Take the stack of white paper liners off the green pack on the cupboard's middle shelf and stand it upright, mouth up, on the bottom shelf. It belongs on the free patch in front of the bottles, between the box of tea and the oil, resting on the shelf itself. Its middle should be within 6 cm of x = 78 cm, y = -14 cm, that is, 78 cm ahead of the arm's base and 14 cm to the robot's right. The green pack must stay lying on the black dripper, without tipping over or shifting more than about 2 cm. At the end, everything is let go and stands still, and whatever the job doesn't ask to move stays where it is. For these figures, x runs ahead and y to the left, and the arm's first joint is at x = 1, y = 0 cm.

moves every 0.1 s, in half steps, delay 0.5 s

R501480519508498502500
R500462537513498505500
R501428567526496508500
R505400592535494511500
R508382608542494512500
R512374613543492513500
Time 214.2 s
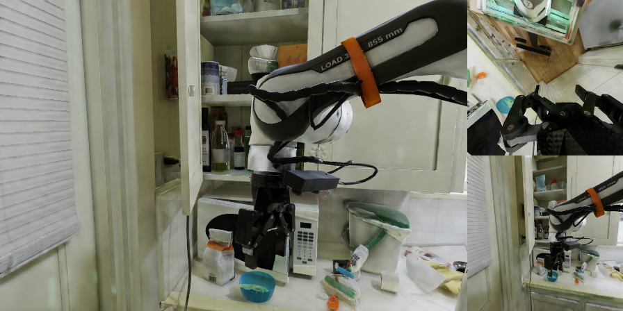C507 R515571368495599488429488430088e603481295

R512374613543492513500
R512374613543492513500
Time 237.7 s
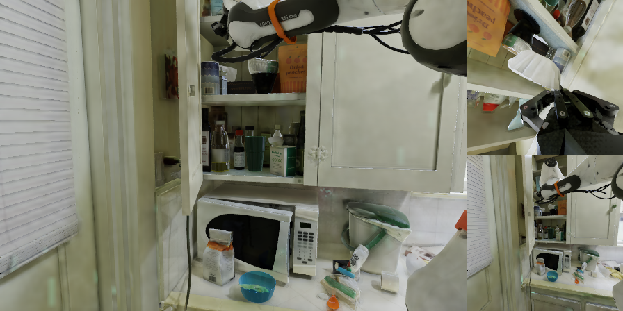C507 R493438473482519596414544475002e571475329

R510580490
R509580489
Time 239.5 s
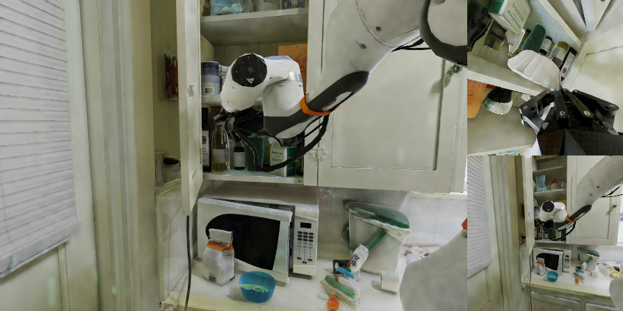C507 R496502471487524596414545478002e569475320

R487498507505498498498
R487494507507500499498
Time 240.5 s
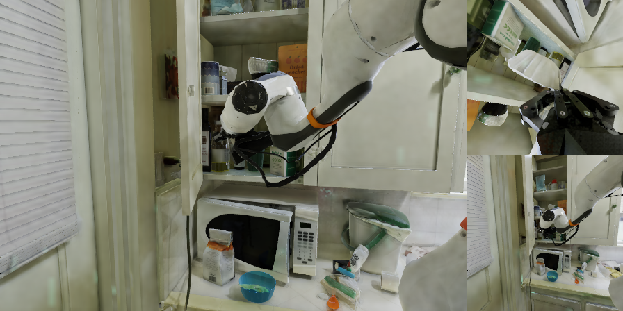C507 R496515470487525596413544477002e569475321

R489478508507500499498
R489478508507500499498
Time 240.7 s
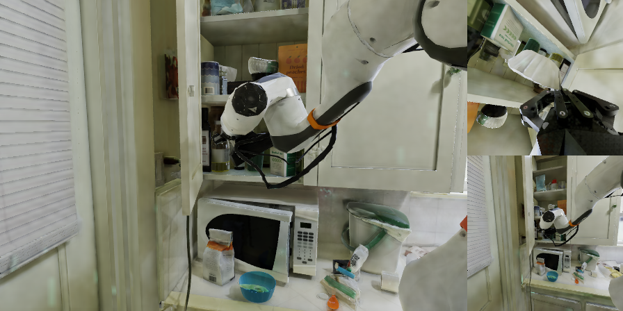C507 R496516470487526596413544477002e569475321

R489478508507500499498
R489480508
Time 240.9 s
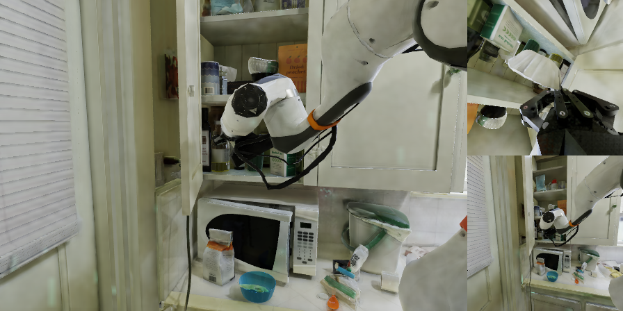C507 R496516470487525596413544477002e569475322

R493486508
R496494507
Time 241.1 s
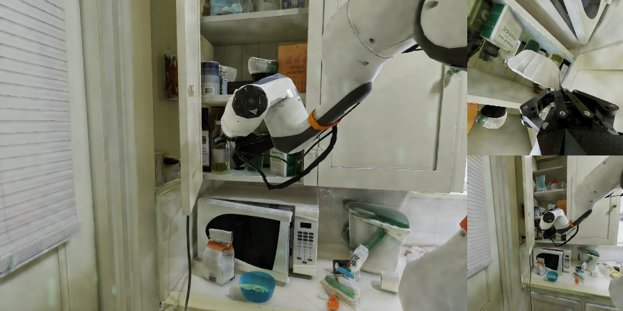C507 R496516470487525596413544477002e569475322

R499500506
R498504503
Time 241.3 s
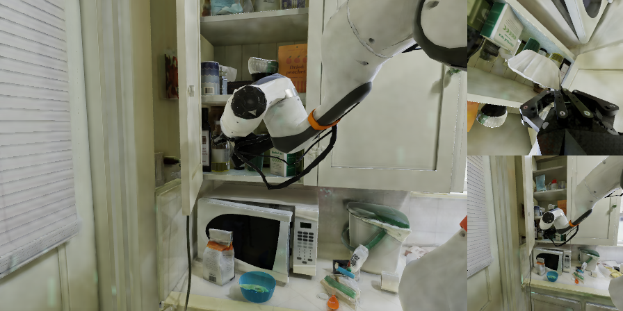C507 R496515471488524596414545478002e569475322

hold
hold
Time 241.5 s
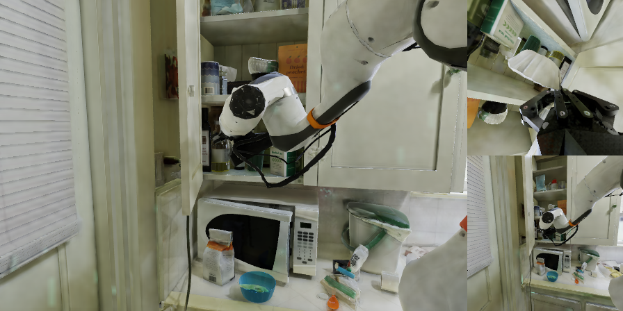C507 R495513471487522597414546478002e569475322

hold
hold
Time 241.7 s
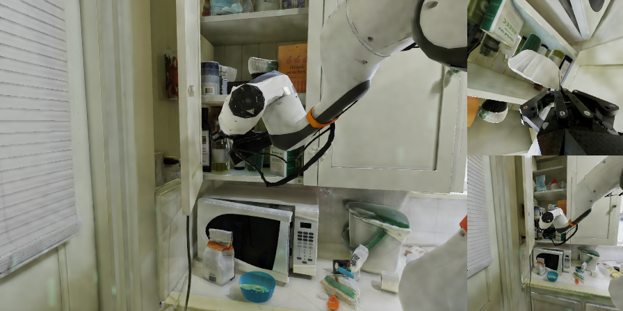C507 R495513471487522597414545478002e569475322

hold
hold
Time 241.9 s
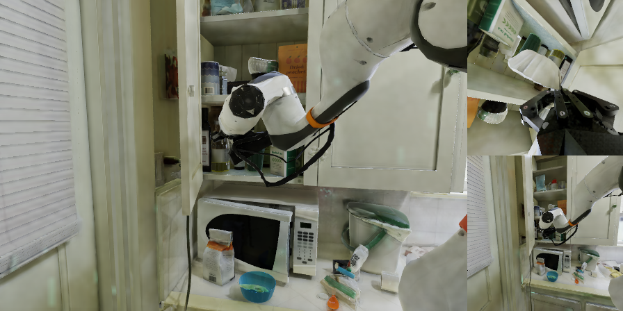C507 R495513472487522597414545478002e569475323

hold
hold
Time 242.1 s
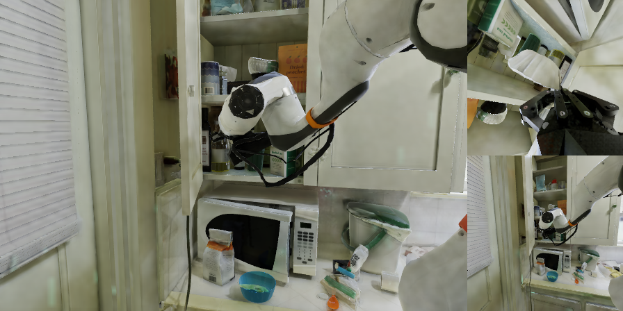C507 R494513472487522597414545478002e569475323

R499514518498498499498
R497530542
R494548563
R489562581495496502498
R485566588492496502498
R481568590492496502498
R480566592494496503498
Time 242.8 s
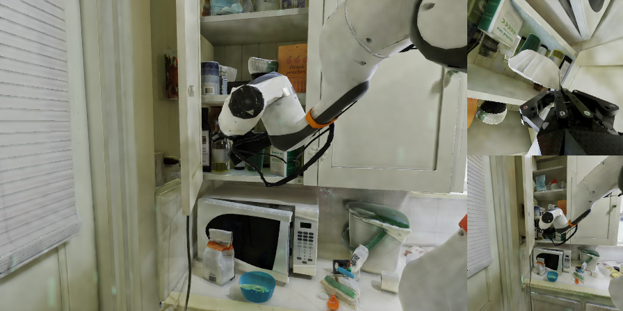C507 R494514472487522597414546478002e569475324

R478564588495494502498
R477562586495494502498
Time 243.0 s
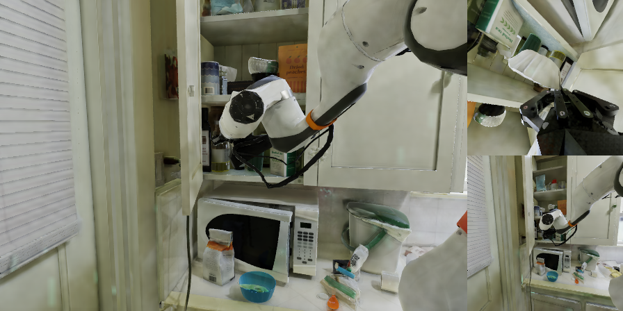C507 R495517477487522597414547478002e569476329

R476558579495494502498
R477552570496496503498
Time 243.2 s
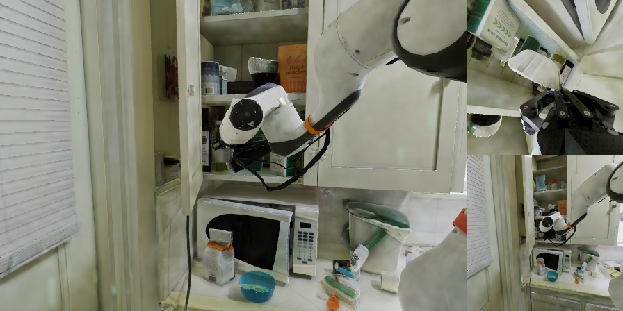C507 R495522483487524596414547477002e570477337

R479544554
R478540543
